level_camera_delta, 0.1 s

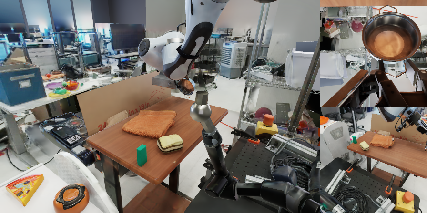R 126 244 942, 55 51 67, -79 3 62, 37. Camera 392, 0 40 92, 100 0 0

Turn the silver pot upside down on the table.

R503499509512505494464
